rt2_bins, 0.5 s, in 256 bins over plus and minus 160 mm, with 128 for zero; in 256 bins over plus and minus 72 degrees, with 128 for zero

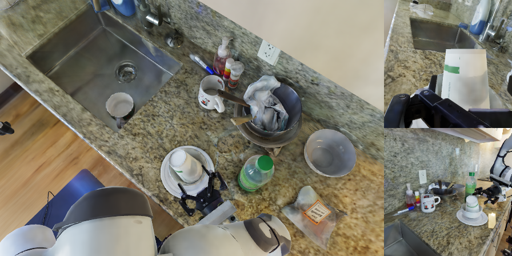R 407 -56 119, 29 94 -15, 94 -25 24, 88. Camera 281 -167 933, 28 23 -93, 64 -77 0

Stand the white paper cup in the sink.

0 138 158 118 128 128 131 0
